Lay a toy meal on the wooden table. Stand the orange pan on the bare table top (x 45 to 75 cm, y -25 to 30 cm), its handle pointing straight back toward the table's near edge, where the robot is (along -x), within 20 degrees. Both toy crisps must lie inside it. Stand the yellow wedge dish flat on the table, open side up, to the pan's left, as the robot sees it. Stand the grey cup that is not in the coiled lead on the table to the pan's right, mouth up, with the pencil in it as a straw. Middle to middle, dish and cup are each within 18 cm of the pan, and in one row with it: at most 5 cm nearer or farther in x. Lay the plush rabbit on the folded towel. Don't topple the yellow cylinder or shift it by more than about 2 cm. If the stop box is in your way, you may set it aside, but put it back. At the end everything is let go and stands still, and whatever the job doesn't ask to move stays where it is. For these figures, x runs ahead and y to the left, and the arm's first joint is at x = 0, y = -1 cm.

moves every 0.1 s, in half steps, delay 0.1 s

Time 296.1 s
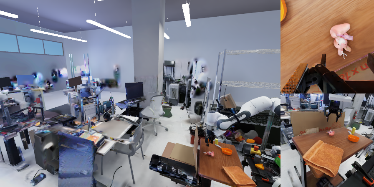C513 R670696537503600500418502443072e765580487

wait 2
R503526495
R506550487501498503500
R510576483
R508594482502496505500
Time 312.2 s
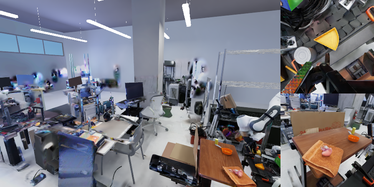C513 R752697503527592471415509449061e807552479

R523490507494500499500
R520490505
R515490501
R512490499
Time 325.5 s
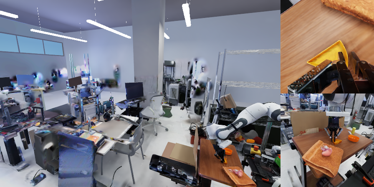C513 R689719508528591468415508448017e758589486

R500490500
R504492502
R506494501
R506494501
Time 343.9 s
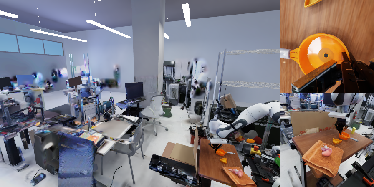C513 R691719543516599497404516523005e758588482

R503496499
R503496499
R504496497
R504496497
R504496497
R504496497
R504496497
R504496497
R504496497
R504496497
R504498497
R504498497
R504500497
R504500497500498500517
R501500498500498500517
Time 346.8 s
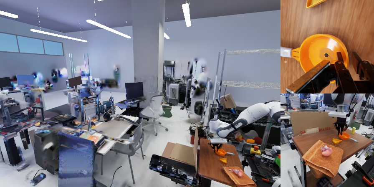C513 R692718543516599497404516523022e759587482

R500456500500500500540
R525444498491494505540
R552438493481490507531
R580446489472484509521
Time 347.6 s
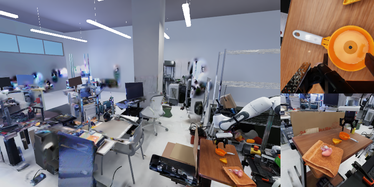C513 R705709543513598482402515509066e768577486

R554484475472488509500
R560484480469486510500
R567482479467484509500
R552486483472488507500
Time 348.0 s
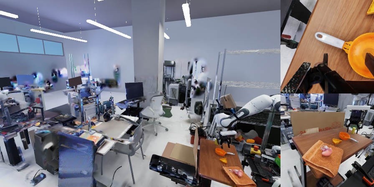C513 R715707540513594468401513498066e772574491

R560484486470488508500
R568482483466484506500
R551486486472488507500
R559486488470488503500
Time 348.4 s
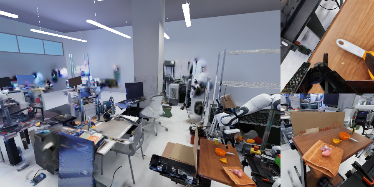C513 R726705538515588455401511487066e776573495

R566484487468484503500
R551486491472488502500
R559488497471486500500
R568490497469482496500
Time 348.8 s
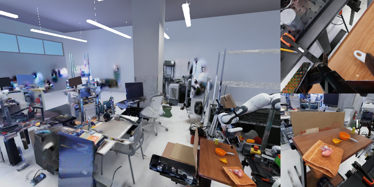C513 R736703535518580443403506478066e778573499

R555496501478484496500
R559500506474482494500
R563500507472480494500
R551502509477482493500
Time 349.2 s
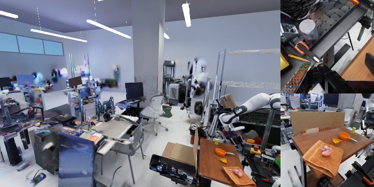C513 R747700533524571433405503469066e779574502

R550506512477484492500
R545506512480484491500
R541506512482484492500
R535506514484486492500
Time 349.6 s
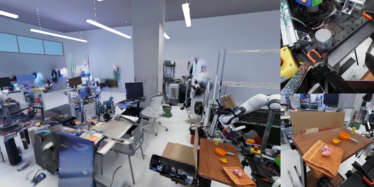C513 R755699531532561427408501460066e778576506

R524508516490490493500
R518508517492492494500
R517506517492494494500
R517506517492494494500
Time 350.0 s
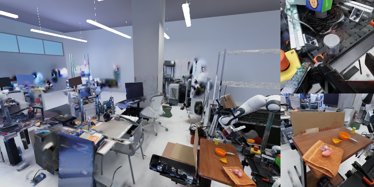C513 R760698531537555425410499456066e778579507

R517508517492494494500
R517508517494492493500
R517508517494492493500
R509510518496494494500
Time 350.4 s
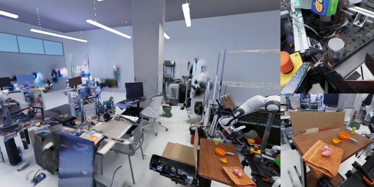C513 R763698530540552424412499453066e777580509

R503510517
R500510518
R498510519
R498510519
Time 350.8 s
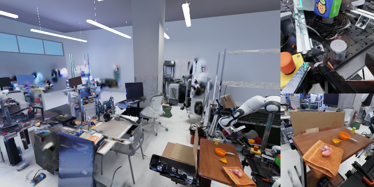C513 R764698530541550424413499451066e777581509

R498510519
R499510515
R499508511
R498504504
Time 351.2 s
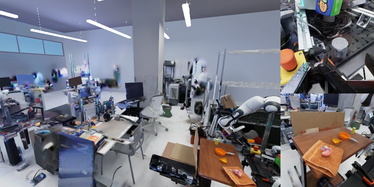C513 R764699532542550424413499451066e776582510

hold
hold
R499496497
hold
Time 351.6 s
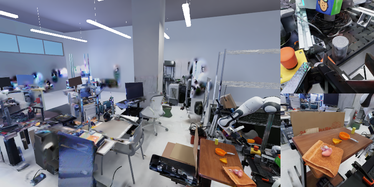C513 R764699533543549424413500451066e776583511

hold
hold
hold
hold
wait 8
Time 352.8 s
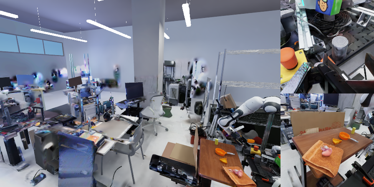C513 R764699533543550424413500451066e776583511

hold
hold
hold
hold
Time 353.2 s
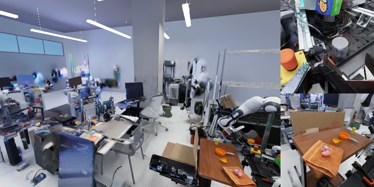C513 R764699532542549424413500451066e776583511

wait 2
R509520486
R518536471
R528554455
R532564446
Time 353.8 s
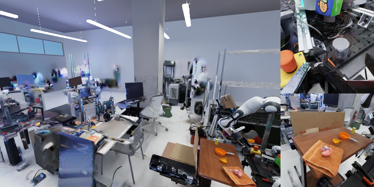C513 R766701530543549424413501451066e776582510

R522550457
R518544458
R514538460501502507500
R512534461501504507500
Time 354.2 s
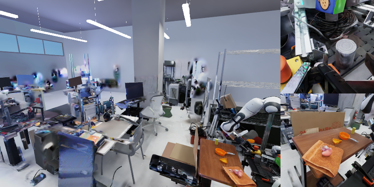C513 R771708523545548425413503450066e775582509

R508530464500504509500
R506526469500504509500
R501522474500504509500
R498518481500502509500
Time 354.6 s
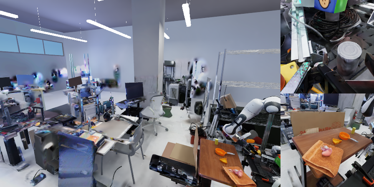C513 R774711518545548424413503450066e775582508

R494516484500502509500
R494516484500502509500
R494516484500504509500
R497518483501504507500
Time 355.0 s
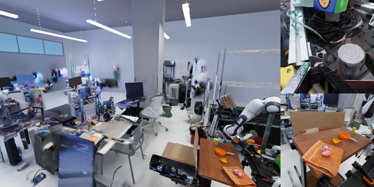C513 R775713516545548425413503450066e775582508

R496516485501504507500
R492514489501502507500
R489510495500502509500
R486508498502504510500
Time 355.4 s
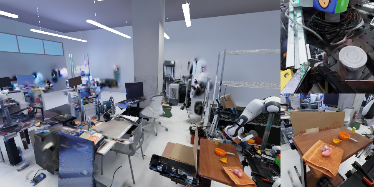C513 R776714514545548425413503450066e775581507

R487508499502504510500
R487508499500504509500
R492506498499502506500
R496504500
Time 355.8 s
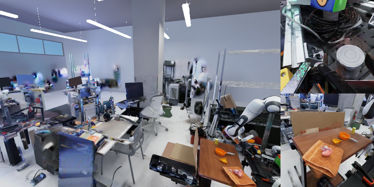C513 R775714514543549424413501451066e775581507

R497504501
hold
hold
hold
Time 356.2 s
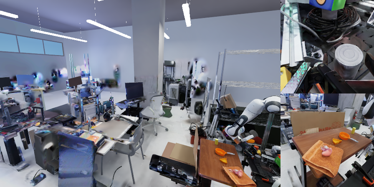C513 R775715514542550424413500451066e775581507

hold
R501502503500500500460
R501502503500500500460
R501502503500500500460
R500502500500500500460
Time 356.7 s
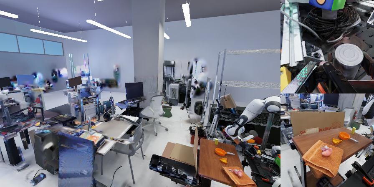C513 R775715514542550424413500451048e775581507

R500502500500500500460
R500502500500500500460
R500502500500500500460
hold
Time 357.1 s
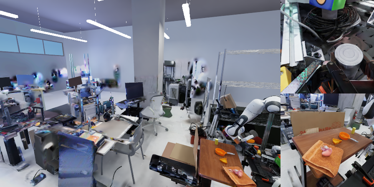C513 R774715514542550424413499451043e775580507

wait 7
R500480500
R500458500
R486442502505504503490
R472426502511508505490
R446430501521516508490
R428440499530522512490
R413456497536526513490
